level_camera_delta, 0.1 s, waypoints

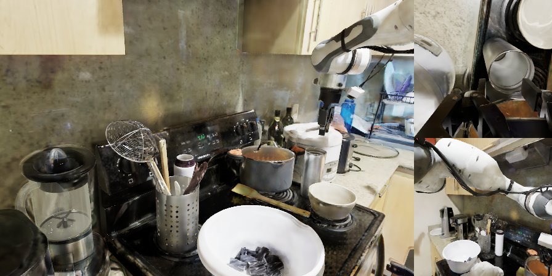R 456 292 1015, 0 100 -1, -58 -1 -82, 44. Camera 558, 1 31 95, 100 -3 0

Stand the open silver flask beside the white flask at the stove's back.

R497524506499500499499
